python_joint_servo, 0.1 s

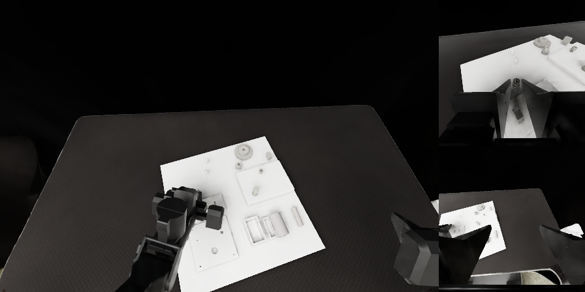R joints -1 70 74 -44 0 1, 351 -253 282, 76 0 -65, -2 -100 -2, 86. L joints -14 111 49 29 -2 -1, 470 141 41, 82 -16 -54, -20 -98 0, 18. Camera 273 48 605, 55 5 -84, 3 -100 -3
right.servo_j([-0.013, 1.218, 1.286, -0.775, -0.006, 0.022])
right.gripper.move(0.086)
left.servo_j([-0.242, 1.932, 0.850, 0.505, -0.040, -0.023])
left.gripper.move(0.018)

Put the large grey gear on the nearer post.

left.servo_j([-0.242, 1.889, 0.863, 0.451, -0.038, -0.021])
left.gripper.move(0.022)
